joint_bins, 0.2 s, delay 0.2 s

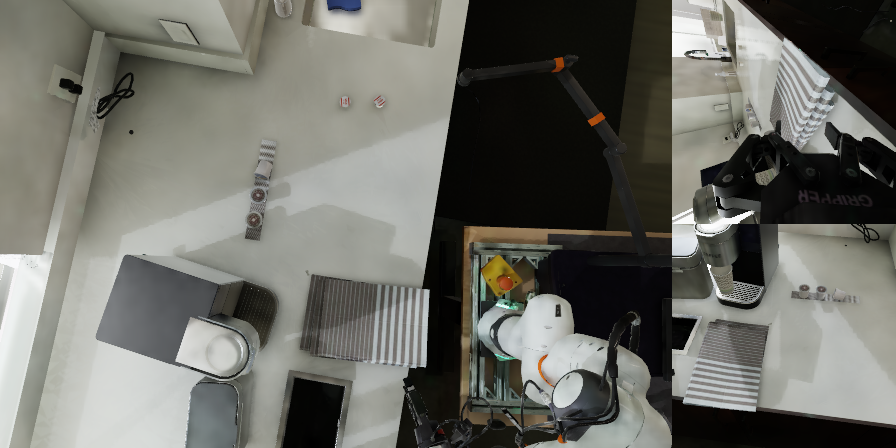R joints -2 -5 59 -149 -45 102 64, 304 132 102, 34 -79 -50, -14 48 -86, 66. Camera 508 -186 1429, 0 -8 -100, -100 -4 0

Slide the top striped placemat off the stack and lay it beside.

121 145 137 128 119 126 145 173
